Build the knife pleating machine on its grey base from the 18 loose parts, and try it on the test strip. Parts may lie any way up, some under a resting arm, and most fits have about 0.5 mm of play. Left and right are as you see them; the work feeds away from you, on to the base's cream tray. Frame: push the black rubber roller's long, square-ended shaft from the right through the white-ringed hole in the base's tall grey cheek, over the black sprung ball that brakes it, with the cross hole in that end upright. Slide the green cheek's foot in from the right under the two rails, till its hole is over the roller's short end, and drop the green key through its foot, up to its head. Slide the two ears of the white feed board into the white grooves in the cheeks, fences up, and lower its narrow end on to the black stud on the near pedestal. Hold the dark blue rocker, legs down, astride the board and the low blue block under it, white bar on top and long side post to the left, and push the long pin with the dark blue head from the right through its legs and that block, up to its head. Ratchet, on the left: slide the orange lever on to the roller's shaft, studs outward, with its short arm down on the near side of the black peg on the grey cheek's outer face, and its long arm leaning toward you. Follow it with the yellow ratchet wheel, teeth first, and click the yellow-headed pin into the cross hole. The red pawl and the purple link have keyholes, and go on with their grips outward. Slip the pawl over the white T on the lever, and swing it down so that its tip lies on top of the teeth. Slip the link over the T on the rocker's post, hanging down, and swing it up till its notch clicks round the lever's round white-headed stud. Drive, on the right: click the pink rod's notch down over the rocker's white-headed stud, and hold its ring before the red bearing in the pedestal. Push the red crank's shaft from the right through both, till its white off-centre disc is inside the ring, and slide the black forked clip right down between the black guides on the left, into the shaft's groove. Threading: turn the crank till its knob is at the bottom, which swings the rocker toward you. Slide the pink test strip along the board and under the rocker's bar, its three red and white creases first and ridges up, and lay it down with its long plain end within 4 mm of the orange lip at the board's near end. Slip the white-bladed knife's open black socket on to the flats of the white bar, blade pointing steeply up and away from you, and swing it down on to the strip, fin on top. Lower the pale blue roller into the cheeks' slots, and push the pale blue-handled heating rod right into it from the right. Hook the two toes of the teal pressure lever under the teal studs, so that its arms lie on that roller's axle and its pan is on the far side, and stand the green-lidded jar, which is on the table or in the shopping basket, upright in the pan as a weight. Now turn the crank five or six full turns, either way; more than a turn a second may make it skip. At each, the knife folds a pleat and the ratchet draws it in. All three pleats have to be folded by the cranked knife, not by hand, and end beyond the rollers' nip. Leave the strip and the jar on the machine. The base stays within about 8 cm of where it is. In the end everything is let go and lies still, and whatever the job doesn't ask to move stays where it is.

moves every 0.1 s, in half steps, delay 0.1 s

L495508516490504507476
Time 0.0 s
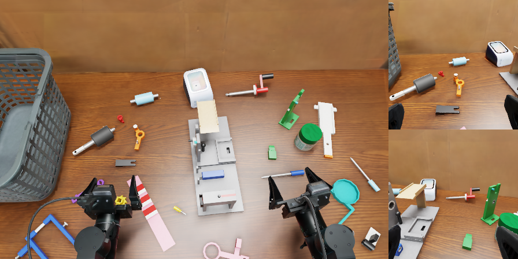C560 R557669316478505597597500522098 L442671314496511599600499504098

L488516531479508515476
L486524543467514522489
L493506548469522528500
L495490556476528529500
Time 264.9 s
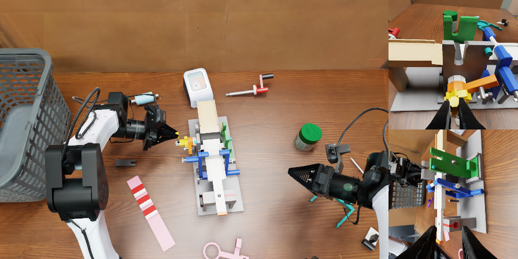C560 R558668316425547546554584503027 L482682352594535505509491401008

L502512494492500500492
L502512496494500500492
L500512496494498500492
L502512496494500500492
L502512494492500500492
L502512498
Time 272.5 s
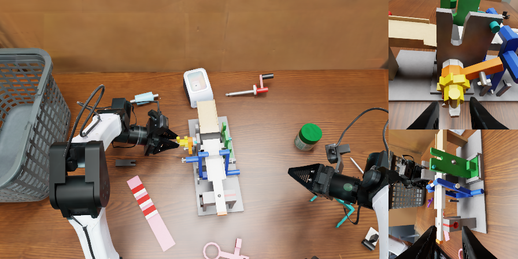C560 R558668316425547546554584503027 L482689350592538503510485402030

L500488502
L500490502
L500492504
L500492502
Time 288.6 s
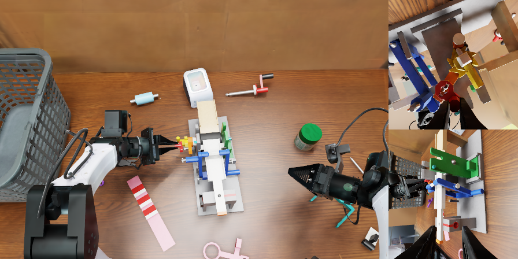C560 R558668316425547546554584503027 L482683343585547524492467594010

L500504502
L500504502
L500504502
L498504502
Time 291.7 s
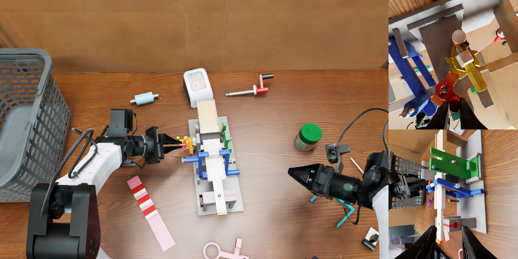C560 R558668316425547546554584503027 L485683344585547523492468595010

L520498493
L516498493
L511500489
L511500489
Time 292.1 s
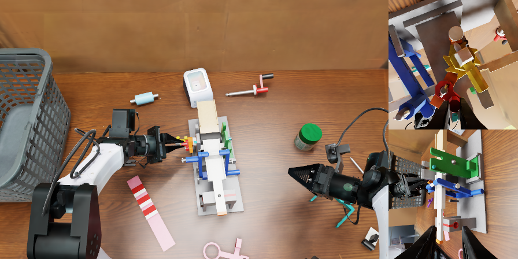C560 R558668316425547546554584503027 L486682344585547524491468594010

L511500489
L511500489
L511500489506504500491
L511500489506504500491
L511500489504504500491
L508502494500502500491
L504502496496502500491
L500502500492502500491
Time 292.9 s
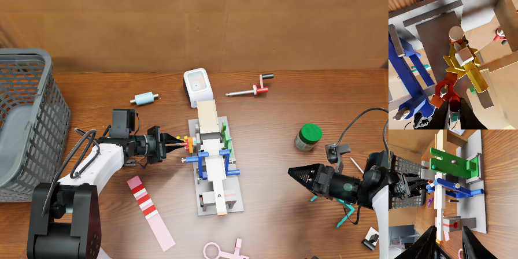C560 R558668316425547546554584503027 L486683344585547523491469595010

L498502504488500499491
L498500506490500499491
L498500504490500499491
L498500504488500497491
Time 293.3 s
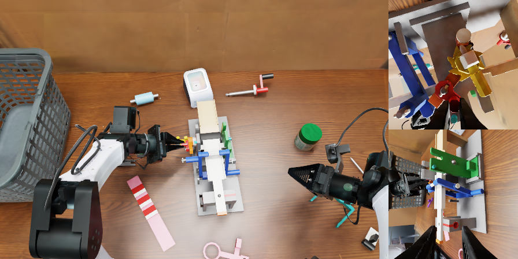C560 R558668316425547546554584503027 L486683344585549519491477597010

L498500504488500497491
L498500504488500497491
L498500504488500497491
L498502504488500497491
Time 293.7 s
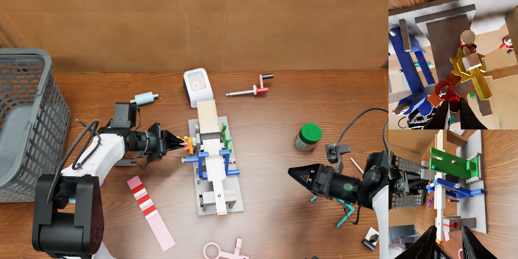C560 R558668316425547546554584503027 L486683345585550515491485598010

L498502504488500495491
L498502504488500495491
L498502504486500495491
L498502504486500497491
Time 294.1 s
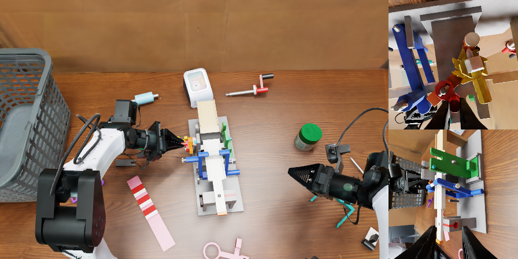C560 R558668316425547546554584503027 L486683345586550511491493599010

L498502504488500497491
L498502504488500497491
L498502504488500497491
L498502504488500495491
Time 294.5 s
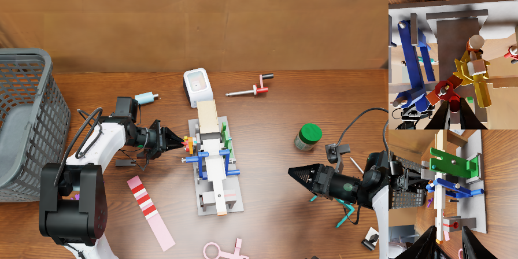C560 R558668316425547546554584503027 L486683345586550507491501600010

L498502504488500495491
L498502504488500495491
L498502504488500497491
L498502504488500497491
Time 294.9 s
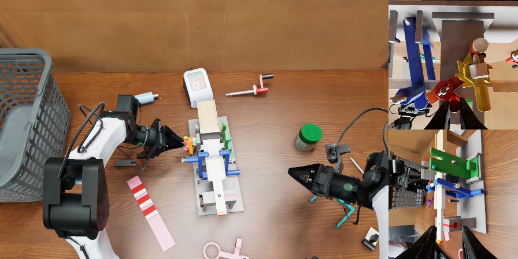C560 R558668316425547546554584503027 L486684345587550503491510599010

L498502504488500495491
L498502504488500495491
L498502502488500495491
L498502504490500495491
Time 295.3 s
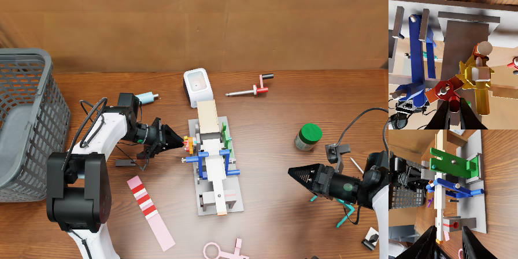C560 R558668316425547546554584503027 L486684346587549499491518598010

L498502504490500495491
L498502504490500495491
L498502504490500495491
L498502504490500495491
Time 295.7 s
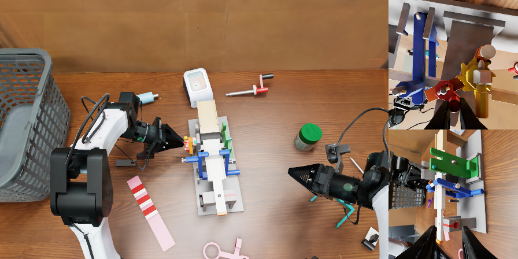C560 R558668316425547546554584503027 L486684346587549495491526596010

L498502504488500495491
L498502504488500495491
L498502504490500495491
L498502504490500495491
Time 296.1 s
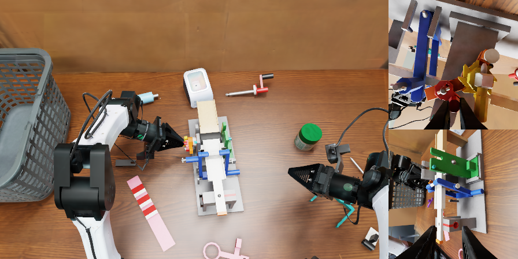C560 R558668316425547546554584503027 L486684346587548491491534593010

L498502504490500495491
L498502504490500493491
L498502504490500493491
L498502504490500493491
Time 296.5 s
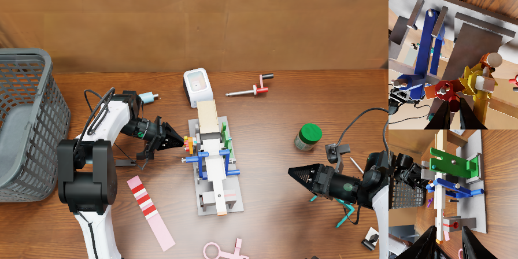C560 R558668316425547546554584503027 L486685346588546487492542590010

L498502504492498492491
L498502504492498492491
L498504504490498495491
L498504504488500493491
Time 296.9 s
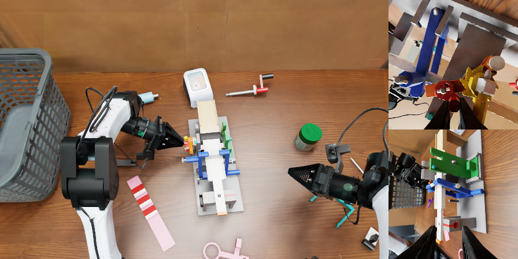C560 R558668316425547546554584503027 L486685347588545484492548587010

L498504504488500493491
L498506502488498493491
L498506502488498495491
L498508500490498495491
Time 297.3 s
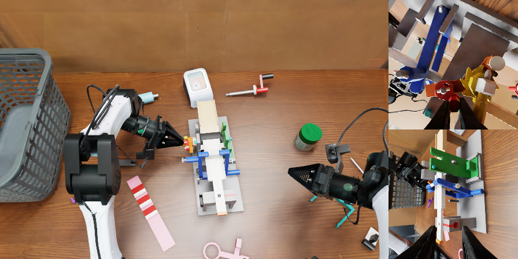C560 R558668316425547546554584503027 L486685347588542481493554584010

L498508500494498494491
L498508500
L498508500
L498508500
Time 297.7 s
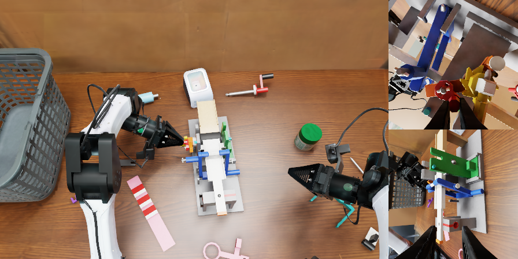C560 R558668316425547546554584503027 L486685347589541480493555583010

L498508500
L500508498
L500508498
L500508498
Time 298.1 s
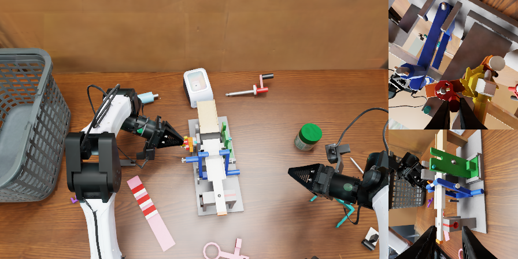C560 R558668316425547546554584503027 L486685347590540480493556582010

L500508498
L500502496500500500514
L502498494500500500508
L502498494500500500505
L500500492
L499500490
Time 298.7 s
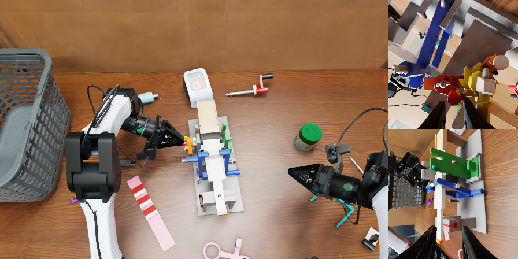C560 R558668316425547546554584503027 L486684348590539481493556583017

L499500490
L499500490
L500500492
L500498492
L498498494
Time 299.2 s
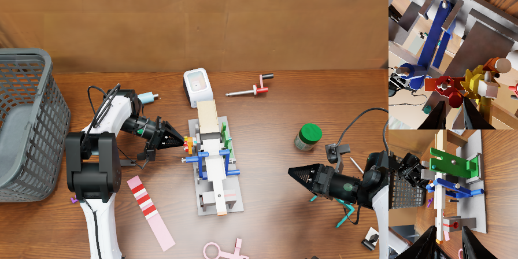C560 R558668316425547546554584503027 L486685347591538481494557582017

L498496496
L498494498
L498494500
L500492500
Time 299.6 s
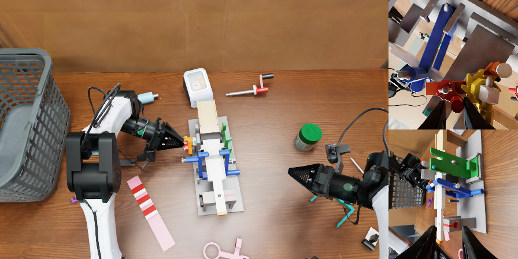C560 R558668316425547546554584503027 L486685346590539480493557582017

L500492500
L502492500
L502492500
L502492500
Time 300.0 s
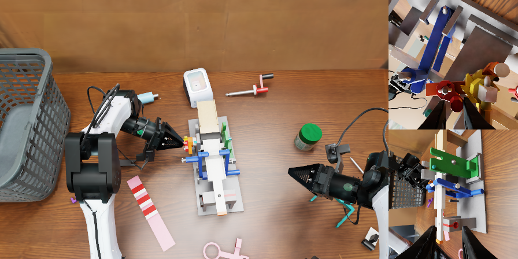C560 R558668316425547546554584503027 L486685346589540480493556583017

L502494502
L502496500
L502496500
L502496500
L502496502
L502496502
L502496502
hold
L492496500
L480496499502500500500
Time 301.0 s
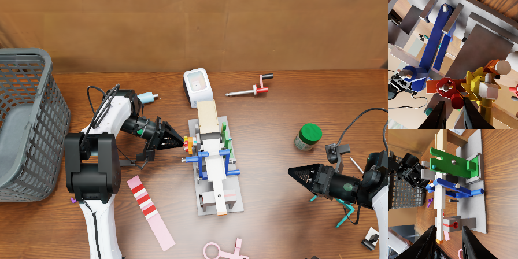C560 R558668316425547546554584503027 L486685346590540480493557582017

L468496498508500500500
L462496496514500501500
L449494489522498503500
L443492481530500504500
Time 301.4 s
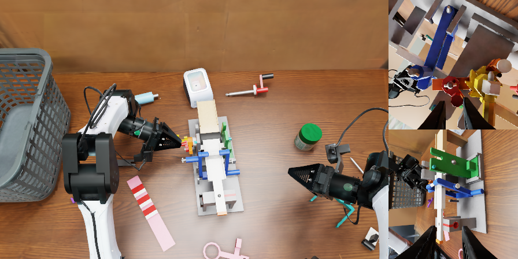C560 R558668316425547546554584503027 L483683345590539482494554584017

L447500483539510510500
L457512486543518516500
L463524486545526518500
L463528484545530520500
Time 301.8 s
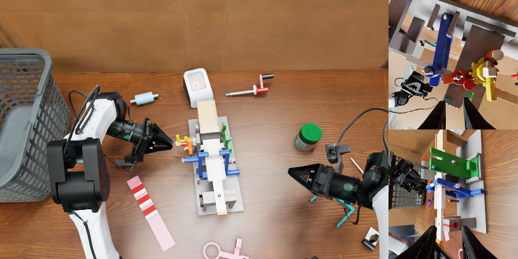C560 R558668316425547546554584503027 L478681342588545485497537593017

L459528486545532520500
L457526486545532520500
L455526484545534520500
L455524484545534520500
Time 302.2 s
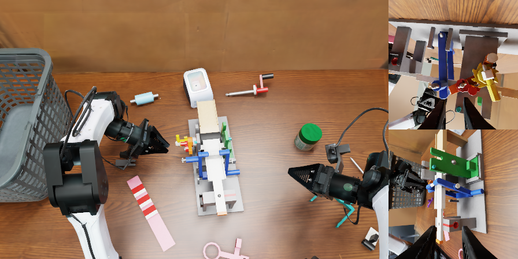C560 R558668316425547546554584503027 L474683340582554483509516598017

L453524484543536520500
L451524487543538522500
L451524487543540522500
L449524485541540522500
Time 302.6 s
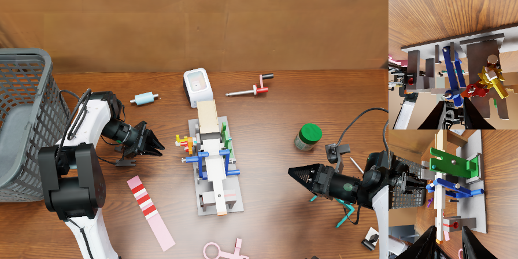C560 R558668316425547546554584503027 L470685338575563482526497597017

L449524487539540520500
L447524489539542520500
L449524489537542520500
L451524489533538518500
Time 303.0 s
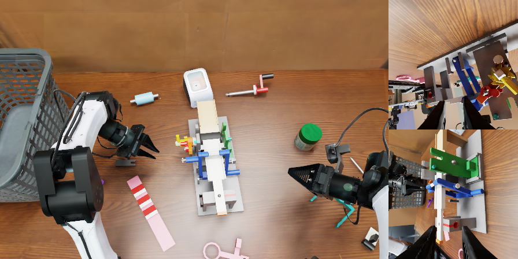C560 R558668316425547546554584503027 L465686337568571481544482588017

L455522490527534517500
L458520492523530517500
L458520492521528515500
L460518492521526515500
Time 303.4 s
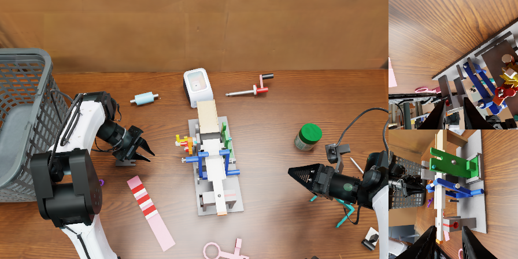C560 R558668316425547546554584503027 L462687335561577481557474578017

L460516494519524515500
L466514496513518511500
L472514498509512510500
L476514499504508508500
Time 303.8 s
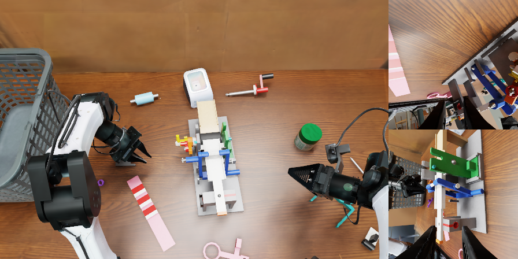C560 R558668316425547546554584503027 L460688335558579481564471571017

L478512499504506508500
L478512499502504508500
L480510499502504506500
L484510499
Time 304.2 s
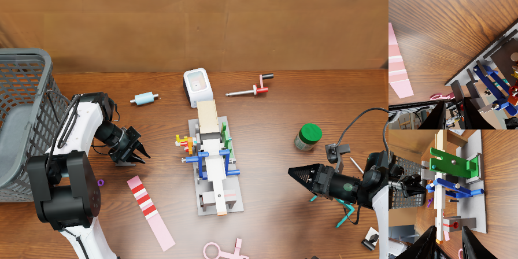C560 R558668316425547546554584503027 L458688335556581481566471570017

L490508501
L494506500
L498504500
hold
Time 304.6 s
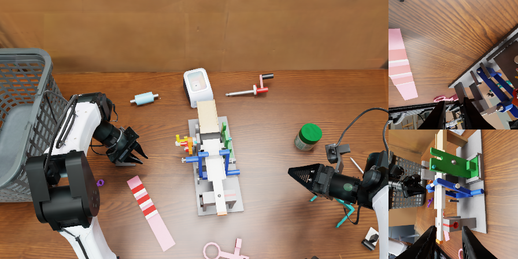C560 R558668316425547546554584503027 L457689335555582481567471569017

hold
L490506497506512504500
L478510493515524509500
L468512492521536513500
L463510490525542515500
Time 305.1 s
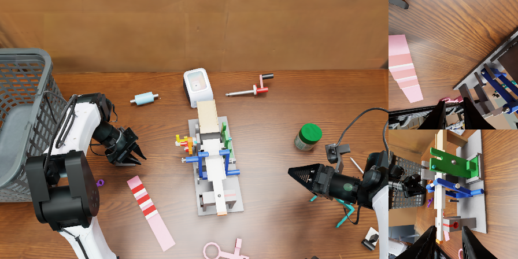C560 R558668316425547546554584503027 L454691334551584480573470561017

L461506490527546515500
L459504488527548515500
L459502490525550517500
L457504490523550517500
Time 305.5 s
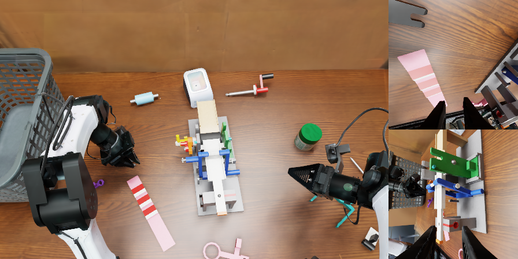C560 R558668316425547546554584503027 L449693332541589480587469540017

L457504490523552517500
L455506490521552517500
L455504490519552517500
L455504490517552517500
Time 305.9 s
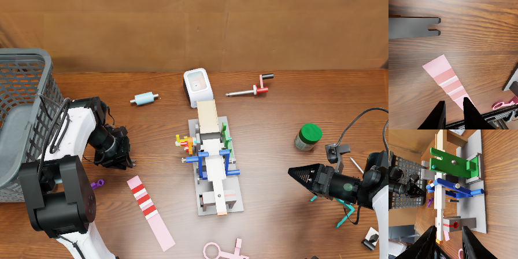C560 R558668316425547546554584503027 L443695331529594480595473514017

L455504490515554517500
L455504490515554517500
L453504490513554517500
L453504488511554517500
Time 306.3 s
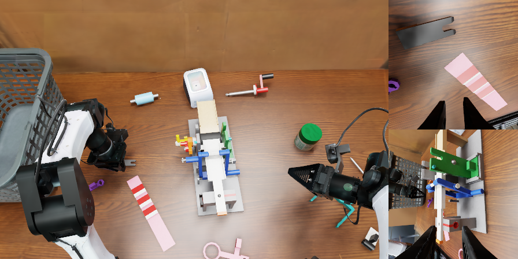C560 R558668316425547546554584503027 L437697329517597481597480487017

L453502488509554518500
L453502488507556518500
L453500490505556520500
L453500490503556520500
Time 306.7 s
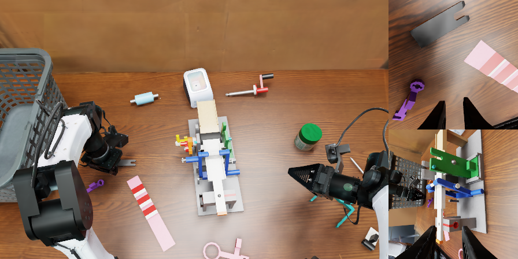C560 R558668316425547546554584503027 L430699328506598482591488461017

L453498488501554520500
L451498489499554520500
L464494492499538514500
L468494492499536514500
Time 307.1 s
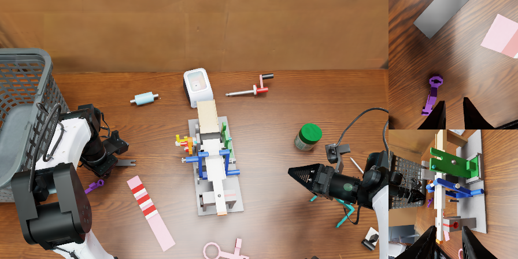C560 R558668316425547546554584503027 L424700326493598482579494439017

L470494494499534512500
L472492494497532512500
L478492497499524510500
L480492497498522508500
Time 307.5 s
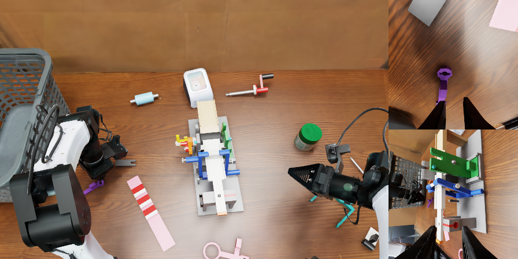C560 R558668316425547546554584503027 L420700325486597482569497428017

L480492495498522508500
L480492495499522510500
L478492495499524510500
L482490497498520508500
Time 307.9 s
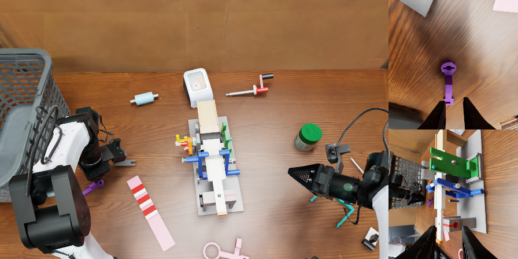C560 R558668316425547546554584503027 L418700325481597483561498421017

L488490497498512506500
L492492498500506504500
L496492500
L496492500
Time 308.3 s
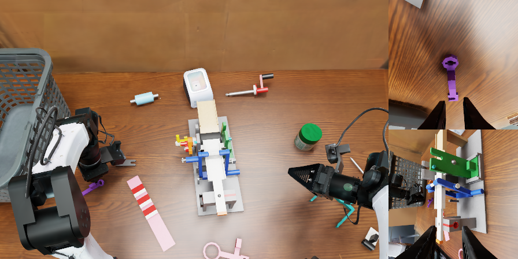C560 R558668316425547546554584503027 L417700324479596482557498418017

L498492500
L498494500
L498496500
hold
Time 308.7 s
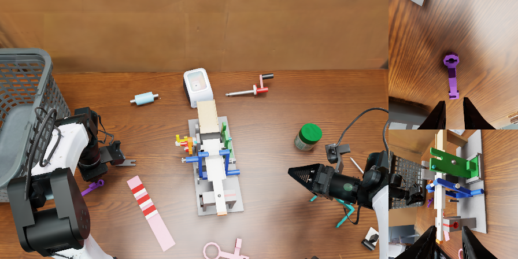C560 R558668316425547546554584503027 L416699324478596483557499418017

hold
hold
L494522496500500502516
L488540493500500502516
L487544489496500500508
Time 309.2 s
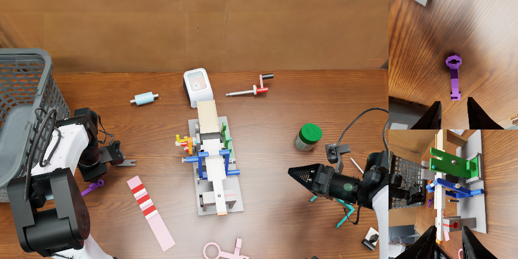C560 R558668316425547546554584503027 L415702324477596485557501418032

L489542487
L493542490
L495544488492502498500
L497540488492502498500
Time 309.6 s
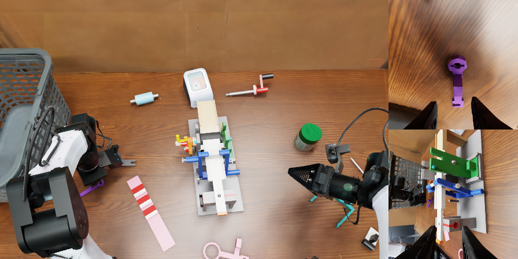C560 R558668316425547546554584503027 L413705324476596487557503418033

L497538488492502498500
L497538488492502498500
L497538488490500499500
L499538486490500497500
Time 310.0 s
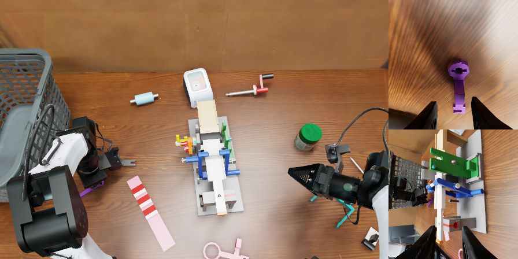C560 R558668316425547546554584503027 L413708323476596487557503418033

L499538488492500496500
L499532490492500496500
L503528490492502496500
L504524492492502496500
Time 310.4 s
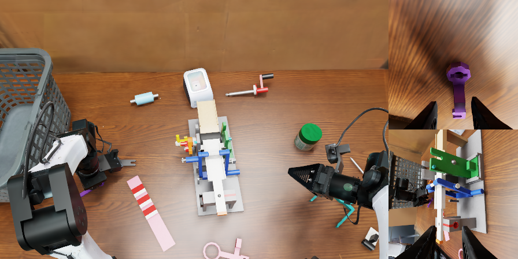C560 R558668316425547546554584503027 L412710323476596487557503418033

L504522492492500498500
L504522492492500498500
L504522492492500498500
L504518494494500498500
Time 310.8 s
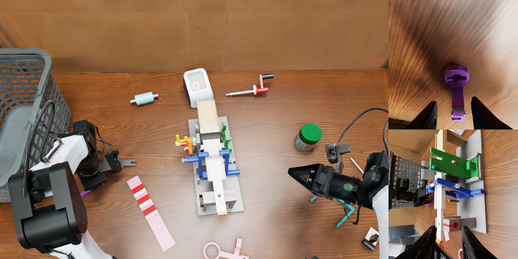C560 R558668316425547546554584503027 L412712322476596485557501418033

L502508498
L502504500
hold
hold
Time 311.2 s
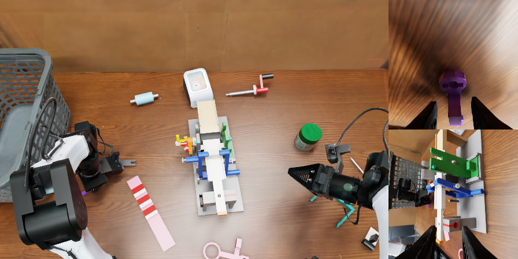C560 R558668316425547546554584503027 L412713321477596483557499418033

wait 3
L500500500500500500474
L500500500500500500474
L500500502500500500489
hold
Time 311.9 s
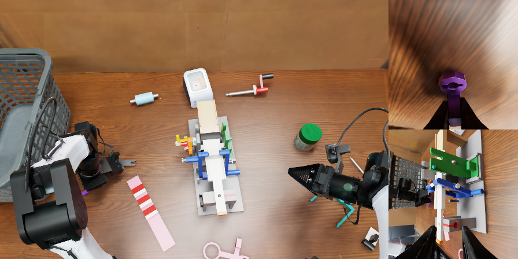C560 R558668316425547546554584503027 L412713321477596483557499418011

hold
hold
L500500500500500500504
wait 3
L500482500500500500490
L500464500
L498446504
